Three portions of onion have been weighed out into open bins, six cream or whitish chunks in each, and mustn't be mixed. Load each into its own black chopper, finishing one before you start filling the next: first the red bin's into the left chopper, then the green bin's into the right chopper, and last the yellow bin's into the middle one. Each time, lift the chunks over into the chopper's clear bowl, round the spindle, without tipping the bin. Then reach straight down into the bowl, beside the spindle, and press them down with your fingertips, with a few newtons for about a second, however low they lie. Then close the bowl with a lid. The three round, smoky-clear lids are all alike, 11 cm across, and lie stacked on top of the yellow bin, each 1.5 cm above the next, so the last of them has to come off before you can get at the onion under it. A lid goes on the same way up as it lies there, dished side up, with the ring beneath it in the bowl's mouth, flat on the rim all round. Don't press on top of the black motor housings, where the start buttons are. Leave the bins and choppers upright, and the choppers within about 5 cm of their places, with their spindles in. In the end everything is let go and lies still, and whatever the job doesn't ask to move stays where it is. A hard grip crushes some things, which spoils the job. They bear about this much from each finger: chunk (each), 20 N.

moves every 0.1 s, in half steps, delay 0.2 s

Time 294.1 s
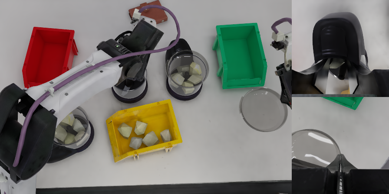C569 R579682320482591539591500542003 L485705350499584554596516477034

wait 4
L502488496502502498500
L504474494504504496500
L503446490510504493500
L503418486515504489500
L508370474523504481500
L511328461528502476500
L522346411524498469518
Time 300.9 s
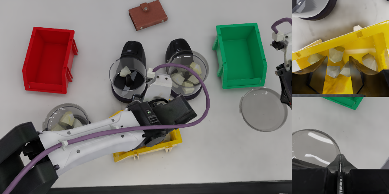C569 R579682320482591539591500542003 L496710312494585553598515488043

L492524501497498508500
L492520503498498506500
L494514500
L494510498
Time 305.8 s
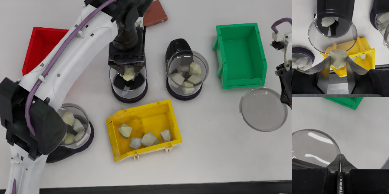C569 R579682320482591539591500542003 L487686339508599512600492495030

hold
L500510502498500502500
L502524500496498504500
L502536498494500504500
L502542498492500505500
L502544496492500505500
L504550496490500507500
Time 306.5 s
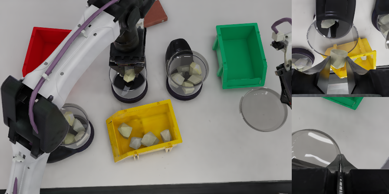C569 R579682320482591539591500542003 L487689339507599510600494495030

L504552494490500507500
L505550492490500507500
L507546492492500505500
L507542492492500505500
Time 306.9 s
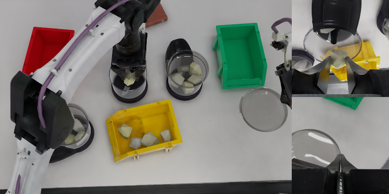C569 R579682320482591539591500542003 L487695339504600505600497495030

L507540492492502505500
L507540492492502505500
L506530494494502504500
L508514495
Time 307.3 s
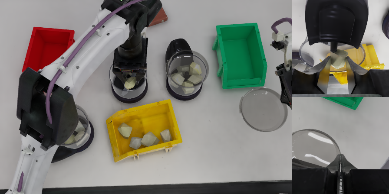C569 R579682320482591539591500542003 L487701338501600501600499495030

L508502497500502500514
L508498497502500498508
L508498497502500498506
L508498497
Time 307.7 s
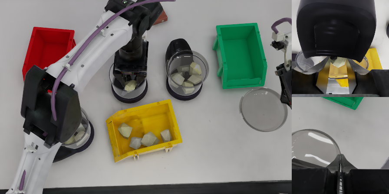C569 R579682320482591539591500542003 L487704338499600498600501495036

L508498497
L504498496
L502498496
L502498496
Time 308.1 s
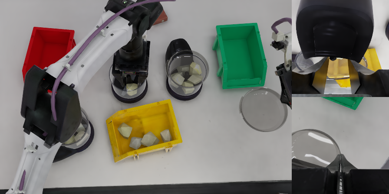C569 R579682320482591539591500542003 L487704338500600499600500495038

L500498494
L500496494
L500496494
L502492496
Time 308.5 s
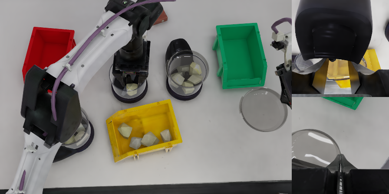C569 R579682320482591539591500542003 L487704338500600499600500495038

L502492498
L502492498
L502492498
L502492498
L502494498
L500494498
L500496498
hold
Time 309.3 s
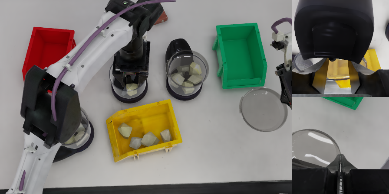C569 R579682320482591539591500542003 L487704338500600499600500495038

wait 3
L496486502502500498500
L494470504506500496500
L492434505513498491500
L489404509521498487500
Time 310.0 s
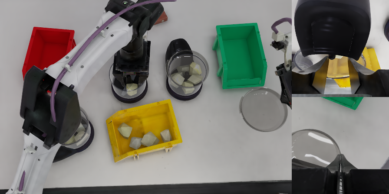C569 R579682320482591539591500542003 L488703338500600500600500495038

L490360493531492486500
L491328477539486485500
L498376444542466495513
L504436414540446505513
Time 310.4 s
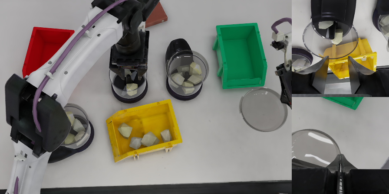C569 R579682320482591539591500542003 L488687337508599510600492496038

L509504388542426507510
L523534397552410499500
L528560416565402492500
L533564430575400483500
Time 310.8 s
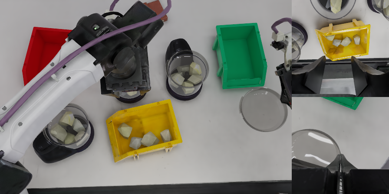C569 R579682320482591539591500542003 L488674316504596527599492512051

L519574485563418492500
L502586532544434505500
L492570568529450510500
L484564567519464517500
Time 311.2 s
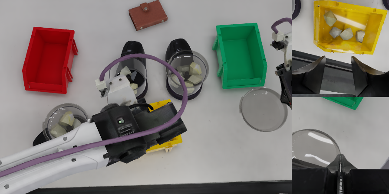C569 R579682320482591539591500542003 L491685296492588547591487540051

L485546551515478515500
L485528541513486511500
L488520537511490511500
L488520533511492511500
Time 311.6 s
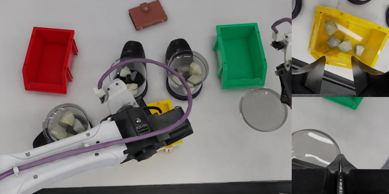C569 R579682320482591539591500542003 L491691300482585550584487552051

L486518533509492511500
L486520533509494511500
L488518529509494511500
L491514519507496509500
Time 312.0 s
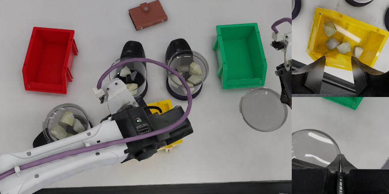C569 R579682320482591539591500542003 L491692301481584551583486554051

L497506510504500506500
hold
hold
hold
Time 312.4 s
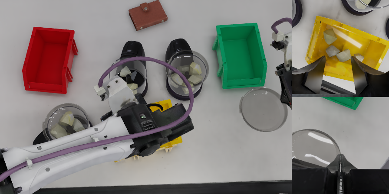C569 R579682320482591539591500542003 L489694304476581553582488555051

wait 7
L496512500498498504495
L492526503495498508495
L483550509491494515492
L477568513487492521495
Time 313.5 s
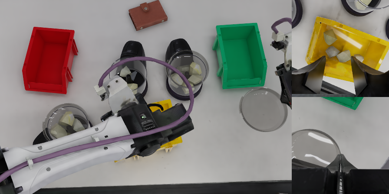C569 R579682320482591539591500542003 L489695305476581553583489555048

L479564511489494519500
L486550507491496515500
L496520504496498506500
L502506502
